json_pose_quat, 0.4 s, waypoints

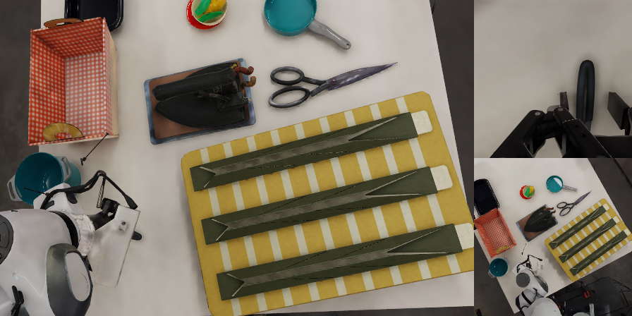R 406 179 19, 1 -1 -100, -96 27 -1, 49. Camera 441 -209 784, 16 18 -97, 3 -98 -18
{"arm": {"position": [0.406, 0.179, 0.019], "rotation": [0.000, -0.605, 0.796, -0.007], "gripper": 0.049}}

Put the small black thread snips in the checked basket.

{"arm": {"position": [0.415, 0.183, 0.019], "rotation": [0.008, -0.609, 0.793, -0.002]}}
